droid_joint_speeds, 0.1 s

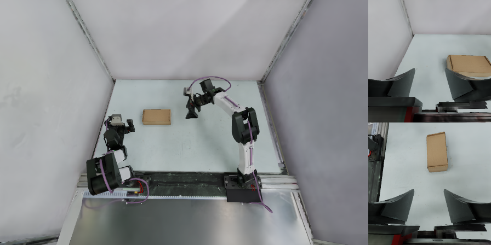R joints 23 121 99 -38 -54 -45, 389 0 139, -6 86 -51, 99 -1 -13, 88. L joints 19 70 8 56 14 3, 324 378 128, 99 9 -10, 9 -100 -2, 88. Camera -179 2 985, 50 2 -87, 1 -100 -1

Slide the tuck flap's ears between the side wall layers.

[0.01, 0.01, 0.01, -0.03, 0.01, -0.01, 0.00, -0.01, 0.00, -0.01, 0.01, -0.04, 0.01, 0.00]
